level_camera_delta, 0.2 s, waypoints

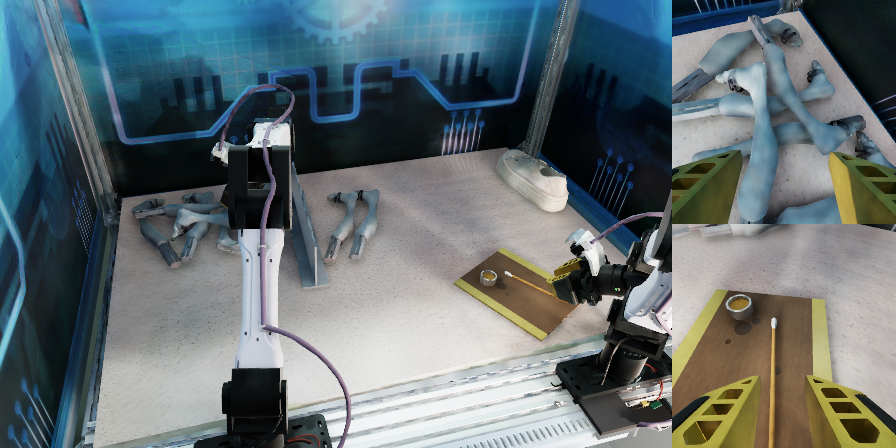R 444 707 761, -63 51 59, 66 -5 75, 31. L -225 641 969, -65 70 29, 24 -17 96, 62. Camera 751, 0 60 80, 100 -1 0

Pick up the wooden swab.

R492496497500498506499 L493503492495497504499
